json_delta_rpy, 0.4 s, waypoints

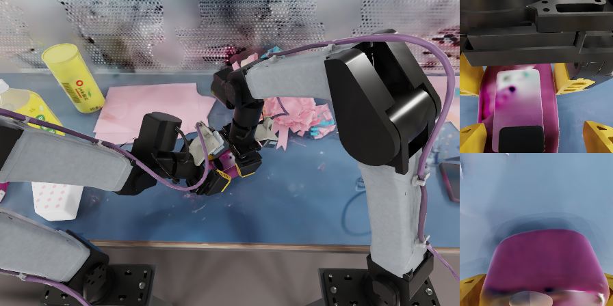R 291 6 23, -12 16 -98, -87 -49 2, 69. L 253 45 50, 36 -72 -59, -88 -47 4, 69. Camera -77 3 562, 59 3 -81, 2 -100 -2

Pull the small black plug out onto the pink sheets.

{"right": {"position": {"x": -6.6, "y": -4.0, "z": -28.9}, "rotation": {"roll": -2.7, "pitch": 2.5, "yaw": -0.6}, "grip": 0.31}, "left": {"position": {"x": 8.2, "y": 0.1, "z": 2.8}, "rotation": {"roll": 0.6, "pitch": -1.5, "yaw": 1.0}, "grip": 0.73}}
